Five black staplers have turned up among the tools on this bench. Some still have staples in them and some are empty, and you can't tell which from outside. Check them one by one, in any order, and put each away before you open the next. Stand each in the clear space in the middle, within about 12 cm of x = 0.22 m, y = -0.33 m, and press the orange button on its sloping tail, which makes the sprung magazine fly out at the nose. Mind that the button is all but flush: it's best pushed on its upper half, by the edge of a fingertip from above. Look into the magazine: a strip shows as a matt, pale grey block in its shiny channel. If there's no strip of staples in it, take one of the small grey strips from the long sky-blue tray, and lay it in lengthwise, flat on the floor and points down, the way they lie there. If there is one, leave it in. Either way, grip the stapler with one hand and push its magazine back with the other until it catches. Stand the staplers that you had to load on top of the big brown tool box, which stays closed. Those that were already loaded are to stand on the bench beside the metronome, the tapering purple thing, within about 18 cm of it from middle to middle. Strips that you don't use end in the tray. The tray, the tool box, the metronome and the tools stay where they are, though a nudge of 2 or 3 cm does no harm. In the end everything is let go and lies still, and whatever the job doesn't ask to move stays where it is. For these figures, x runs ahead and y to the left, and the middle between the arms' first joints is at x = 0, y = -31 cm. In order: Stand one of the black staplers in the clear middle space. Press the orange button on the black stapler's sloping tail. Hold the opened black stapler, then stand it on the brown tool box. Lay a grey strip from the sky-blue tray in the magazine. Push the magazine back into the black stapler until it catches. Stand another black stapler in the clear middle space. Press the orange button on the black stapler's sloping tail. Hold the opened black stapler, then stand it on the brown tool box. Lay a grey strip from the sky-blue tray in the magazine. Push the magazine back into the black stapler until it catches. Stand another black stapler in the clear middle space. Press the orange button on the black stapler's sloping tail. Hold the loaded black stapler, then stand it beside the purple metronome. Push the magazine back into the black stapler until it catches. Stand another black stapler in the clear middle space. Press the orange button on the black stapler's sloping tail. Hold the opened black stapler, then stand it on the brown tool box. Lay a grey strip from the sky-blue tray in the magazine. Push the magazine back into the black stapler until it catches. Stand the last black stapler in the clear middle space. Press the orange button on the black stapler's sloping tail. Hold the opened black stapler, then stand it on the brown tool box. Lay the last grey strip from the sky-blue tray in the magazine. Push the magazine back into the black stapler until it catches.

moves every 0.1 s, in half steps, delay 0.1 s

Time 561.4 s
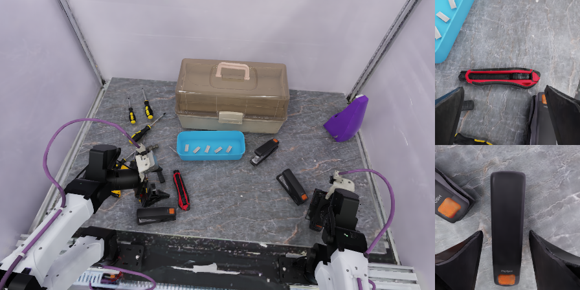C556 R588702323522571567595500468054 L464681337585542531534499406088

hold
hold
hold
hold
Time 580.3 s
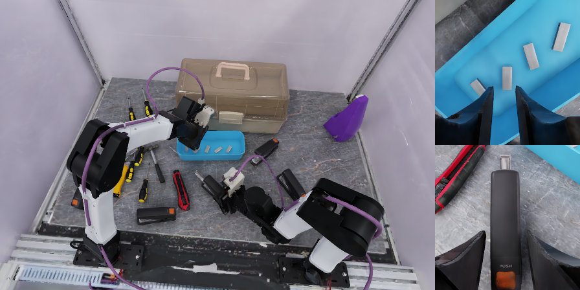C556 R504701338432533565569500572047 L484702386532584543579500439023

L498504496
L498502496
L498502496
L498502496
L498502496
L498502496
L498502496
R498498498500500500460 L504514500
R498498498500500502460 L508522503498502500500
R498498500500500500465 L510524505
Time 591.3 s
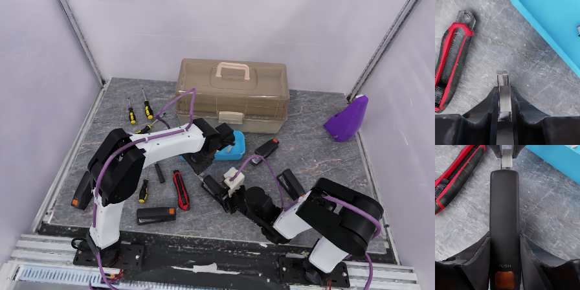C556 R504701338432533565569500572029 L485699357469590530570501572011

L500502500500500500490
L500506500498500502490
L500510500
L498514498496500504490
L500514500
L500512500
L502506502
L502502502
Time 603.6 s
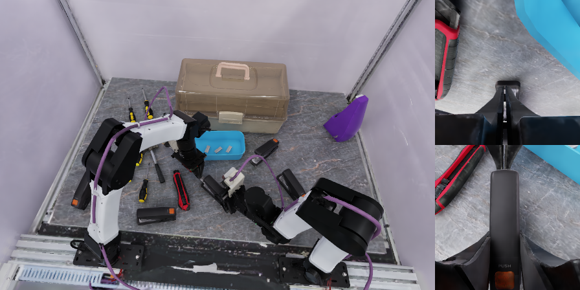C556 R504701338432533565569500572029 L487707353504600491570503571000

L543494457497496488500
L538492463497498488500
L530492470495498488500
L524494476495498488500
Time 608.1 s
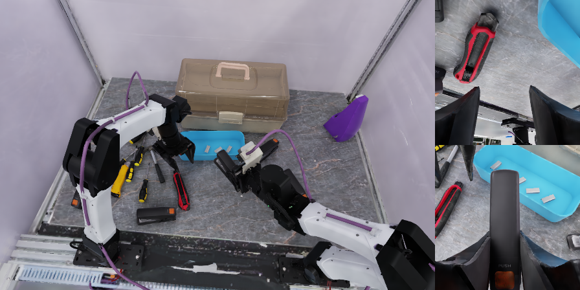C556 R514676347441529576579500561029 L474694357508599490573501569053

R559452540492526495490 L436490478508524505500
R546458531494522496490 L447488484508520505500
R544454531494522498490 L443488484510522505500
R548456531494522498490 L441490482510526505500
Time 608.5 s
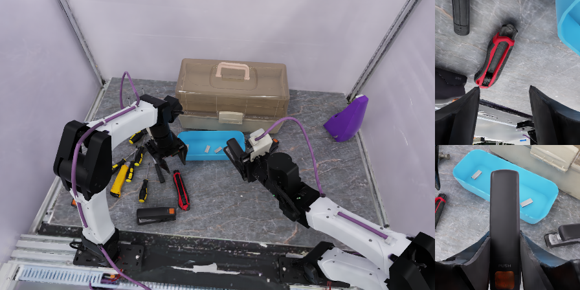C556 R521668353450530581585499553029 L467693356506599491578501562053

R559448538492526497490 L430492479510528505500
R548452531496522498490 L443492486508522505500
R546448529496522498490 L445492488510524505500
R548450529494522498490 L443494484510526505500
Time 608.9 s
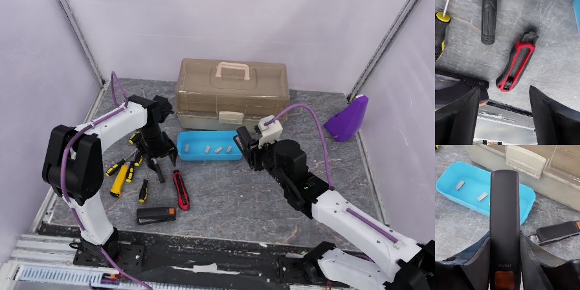C556 R527661359458531586590499544029 L458692355503600494584501554053

R559442536494526498490 L433494481510528505500
R548452531496522500490 L445492484510522503500
R546456531494522498490 L445492488512524503500
R548464531490522499490 L443494484510528505500
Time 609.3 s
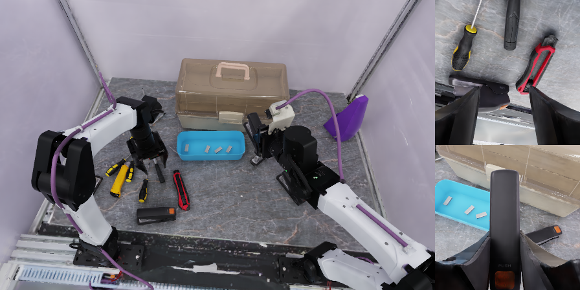C556 R534651364466529590594499535029 L450691353501600496589501546053

R559454538490526499490 L433496483510530505500
R548462531492522499490 L445496488510524505500
R548460529494524498490 L445496488512524505500
R548462529492524499490 L445498486512526503500
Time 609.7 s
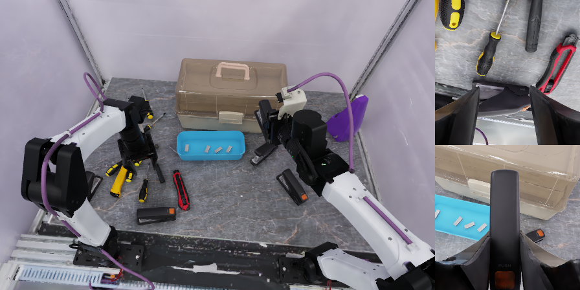C556 R541643369475529592597500526029 L442690352500600499593500536053

R557454538490528499490 L435498484512530503500
R550462531492524499490 L447498490510524503500
R548462535494522498490 L449496491512526503500
R549468537492522499490 L449500487512528503500
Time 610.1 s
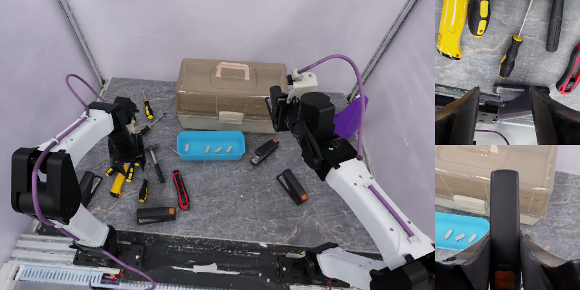C556 R547635375485529594599500516029 L434689350499600503596500527053

R557462548490526499490 L437500484512530503500
R547470537492522501490 L451498487510524503500
R537480546494518500490 L451498491512526503500
R530494556492514501490 L451500491512528503500
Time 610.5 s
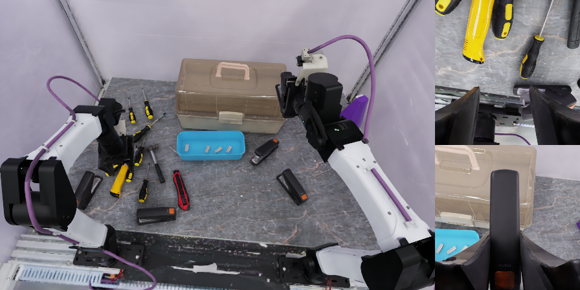C556 R553629382494530595600500507029 L426688349499600507598500517053

R532496580492516499490 L439500486512530501500
R526500562494512500490 L453500489512524501500
R518506559494508500490 L457500491512528499500
R512508561496506500490 L459502491512530499500
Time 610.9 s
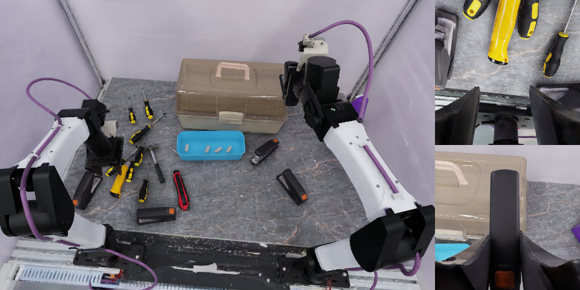C556 R556629393499532595600499502029 L416687348498599510600501508053

R510504582 L449502491512532497500
R507508568 L459502493512526497500
R507512568 L464502494512528497500
R505504572 L463504492514532497500
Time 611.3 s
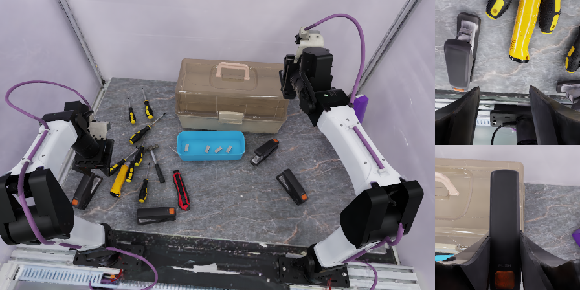C556 R558632403501535594600499499029 L408686346499599513600501498053

R504494588506500502490 L453504491514532495500
R503492570506500502490 L463504492514526497500
R502514562 L470506496514528497500
R501524550 L476510500514528495500
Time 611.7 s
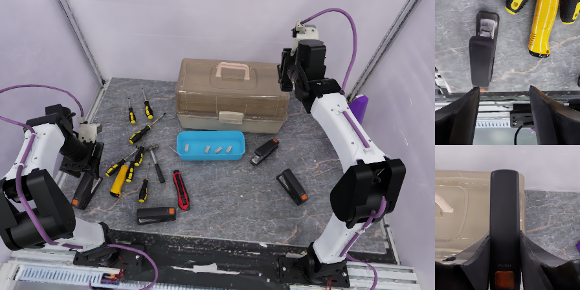C556 R558635414502536593600500498029 L400686345501599516599501489053

R502526554506498500490 L476510500512526495500
R504524552508500499490 L476512500512522495500
R505510540508500499490 L490512503510520495500
R504500532510498499490 L496518504510516495500
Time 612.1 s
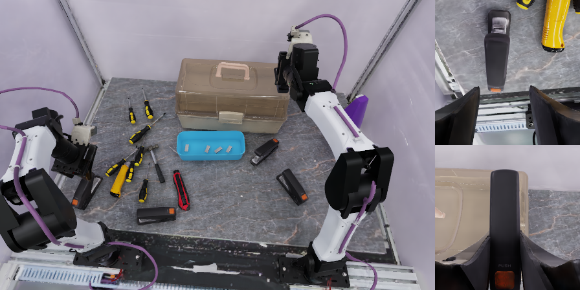C556 R558643420502537593600500498029 L395686344504598519598500480053

R504496526510498499490 L498522504508514495500
R505500522508498499490 L498524502506510496500
R505510520 L500524502506510496500
R505520518 L500524502506508496500
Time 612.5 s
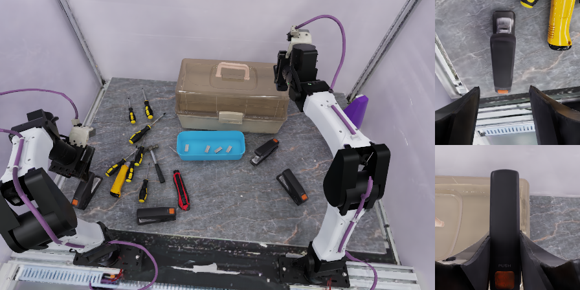C556 R558643423501534594600501498029 L393686344505598521597501475053

R505524516 L502526502506508494500
R505528514 L502526502506506494500
R505528512 L504524502506506494500
R505526508 L506520504504506496500
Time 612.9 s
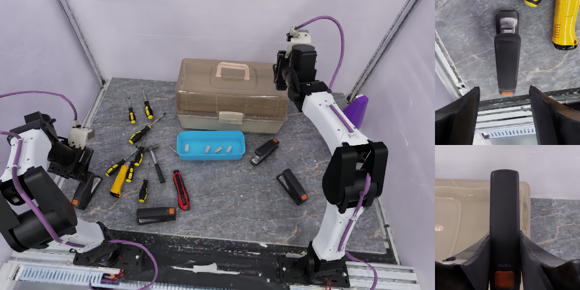C556 R558644425501533595600501498029 L391688343505598522596501473053

R504524506 L508518503504504496500
R504522506 L510516503504504496500
R504520506 L510516503504502496500
R504520504 L510516501504502494500
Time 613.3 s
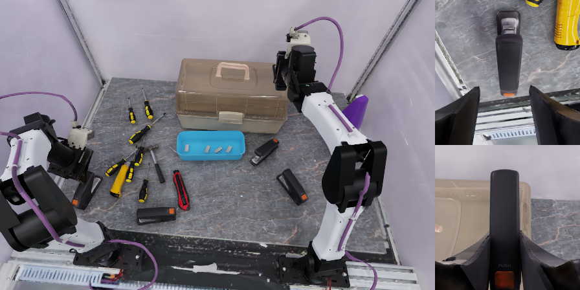C556 R558645425501532595600501499029 L391689344505597522596501472053

R504520504 L510512501504502496500
R504518504 L506506504
R504514502 L502502504
R502508500
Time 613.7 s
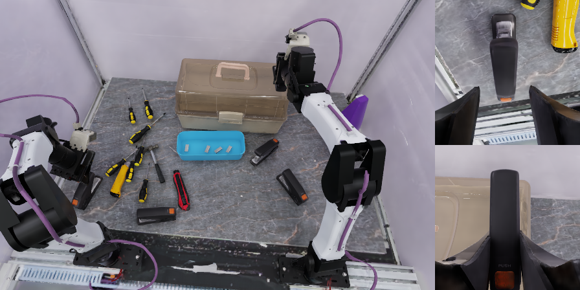C556 R558647426501533594600500499029 L392691344508597523596499471053

hold
hold
hold
hold
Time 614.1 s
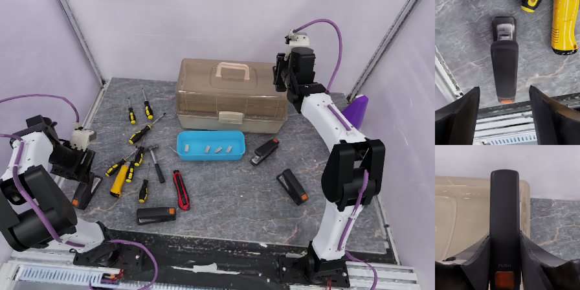C556 R558647426501533594600500499029 L392691344508597524596499471053

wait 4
R500502498498500500532 L500508496
R500500498498500500532 L500520494
R500500498498502500530 L498530494498498500500
L494534496
R501482486 L490534501
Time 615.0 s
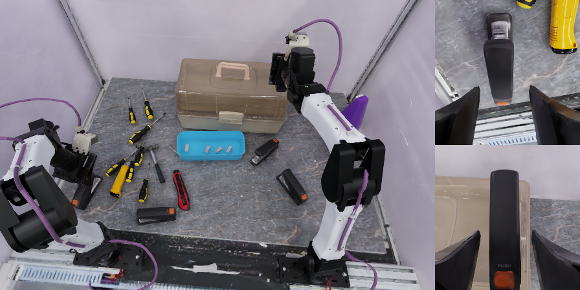C556 R558647426501533595600500499060 L393693342509597522596498471053

R500464474 L490536501
R499444460 L490534501502498502500
R499426454 L490530503
R499416454 L490526505
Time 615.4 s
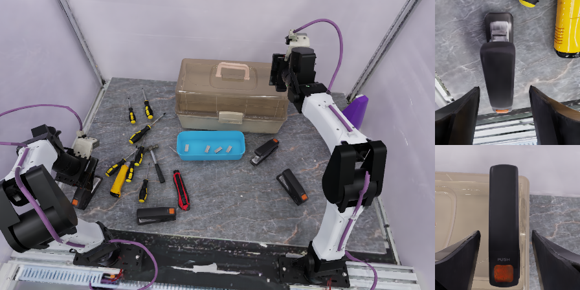C556 R559646424501535594600500499060 L393698341508597523596499472053

R499422460 L492520505
R498440468 L494518504
R496456472 L494518502
R496464474 L496520500
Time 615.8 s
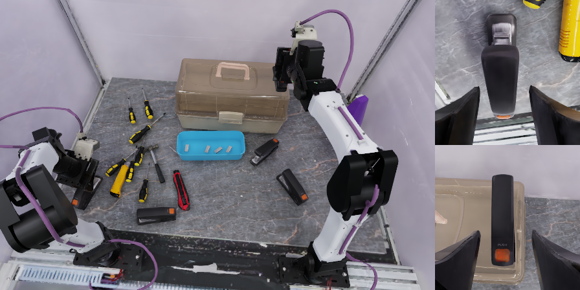C556 R559637419501533594600500499060 L392700341507597524596500472053

R496464476 L496520500
R496458476 L496520500
R494450476 L496520500
R494448476 L496520500
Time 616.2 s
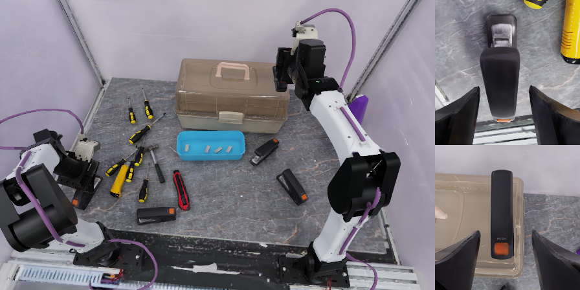C556 R559637418501535594600499499060 L392701341507597524596500472053

R494452476 L496518498
R495458480 L496514500
R495466484 L496512500
R495470486 L496512502
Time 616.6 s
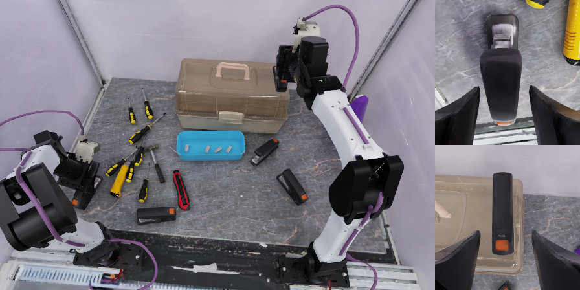C556 R559634416501535594600499499060 L392703341507597524596500472053

R495472488 L498512500
R495472488 L498510500
R495470488 L498508500
R495472490
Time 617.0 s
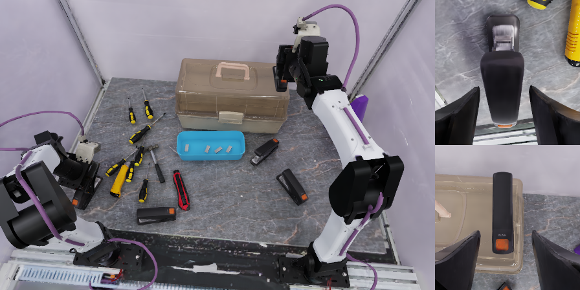C556 R559633416501535594600499499060 L392704341507597524596500472053

R497478492
R500490496
hold
R500510502
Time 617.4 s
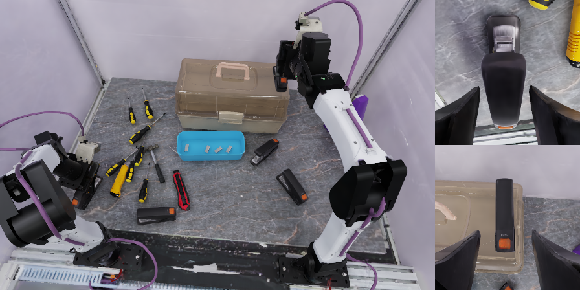C556 R559629414502533595600500498060 L392704341507597523596499472053

R500510502
R500508502
R500508504
R500508504
R500508502
R500508502
R500508502
R500508502
R493520492492502501500 L500498500500500500460
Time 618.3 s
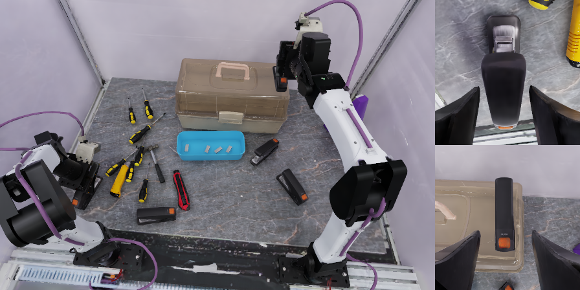C556 R559629414502533594600500498060 L392704341507597523596499472053

R489530481486504501500 L500498500500500500460
R482542469478508499500 L500498500500500500460
R479550461474510500500 L500498500500500500472
R481552457470512500500 L500498500500500500472
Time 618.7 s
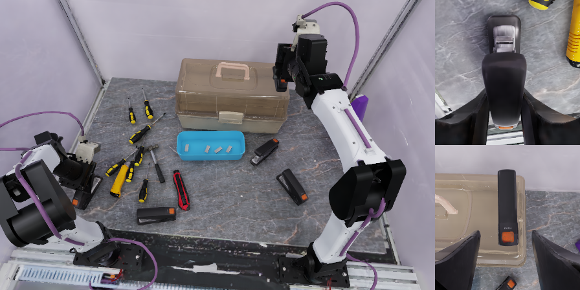C556 R557632412503538593600500497060 L392704341507597523596499472029

R487550455470514500500 L500498500500500500472
R489550453470516502500 L500470500
R489548455470518502500 L500442500
R489546459472516502500 L502412498
